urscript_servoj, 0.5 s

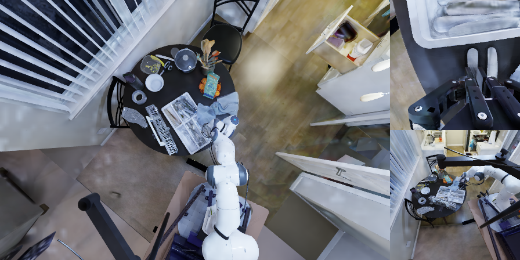R joints 28 92 -11 -62 40 141 32, 563 222 21, -19 15 -97, 62 79 0, 13. Camera 390 368 1441, 5 2 -100, 44 -90 0
servoj([0.4873, 1.5970, -0.1940, -1.0800, 0.7049, 2.4583, 0.5576])
rq_move(217)

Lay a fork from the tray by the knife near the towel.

servoj([0.4697, 1.6126, -0.1889, -1.0439, 0.6869, 2.4434, 0.5918])
rq_move(255)
